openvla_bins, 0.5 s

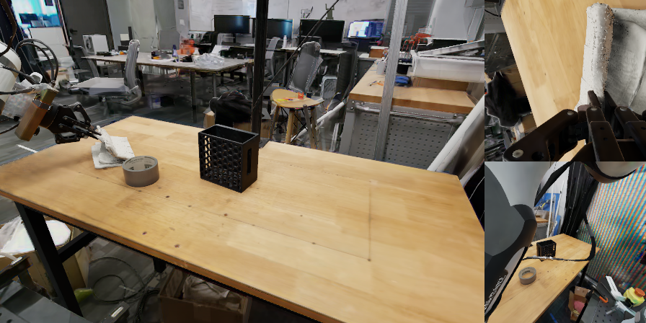R -432 -79 838, 64 36 67, -53 85 5, 9. Camera 393, 2 -89 -45

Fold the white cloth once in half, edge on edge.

119 144 130 129 129 126 115
